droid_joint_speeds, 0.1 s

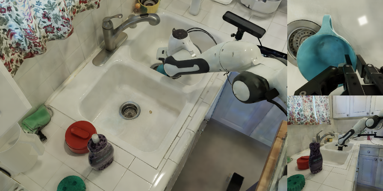R joints -32 81 7 -53 -9 138 -89, 682 -363 -149, 7 -5 -100, -90 43 -9, 16. Camera 362 481 1007, 28 -48 -83, -87 -50 0

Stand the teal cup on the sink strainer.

[0.00, -0.12, -0.03, -0.19, -0.01, 0.10, 0.08, 0.52]
